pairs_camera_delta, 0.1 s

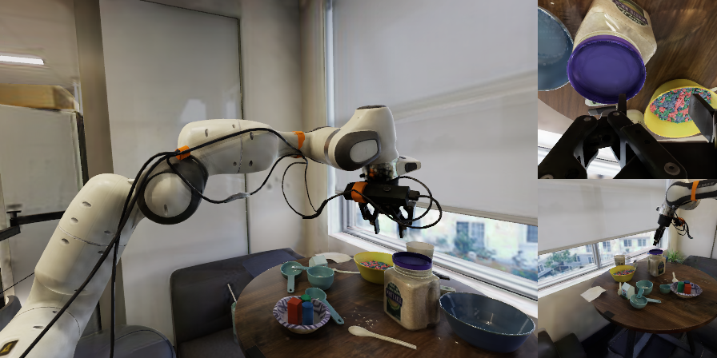R 331 146 716, 27 91 31, -73 -2 69, 61. Camera 439, -3 -100 -7

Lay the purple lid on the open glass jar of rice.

position x=-25 y=+2 z=-10 rotation rx=-1.1 ry=-0.1 rz=+1.5 grip=-1
